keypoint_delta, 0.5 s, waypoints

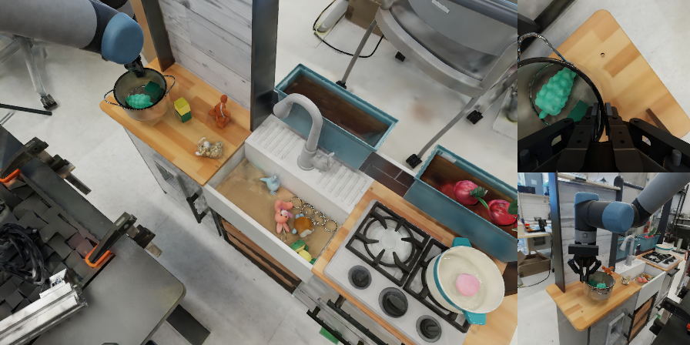R -298 633 609, -1 100 0, -20 0 98, 7. Camera 741, 1 89 45, 100 -1 0

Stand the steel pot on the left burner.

R586454393500501509503501495
